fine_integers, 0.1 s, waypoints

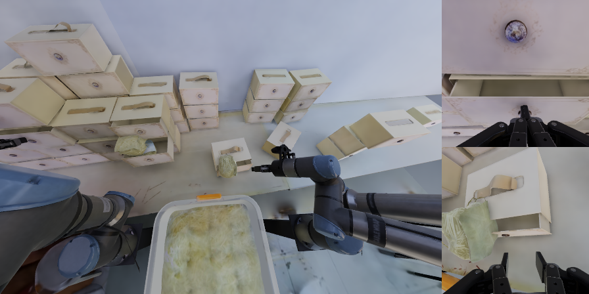R 299 -207 168, 28 48 -83, 15 -88 -46, 42. L 403 800 326, 73 9 -68, 12 -99 0, 0. Camera 89 17 785, 49 -6 -87, -5 -100 4
29911,-20661,16800,-26103,-1018,-4241,4176,40268,79982,32556,-28332,-1749,-12376,0

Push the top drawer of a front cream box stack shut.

29837,-20735,16821,-26118,-1057,-4256,4217,42585,80276,32680,-28482,-1621,-12063,1
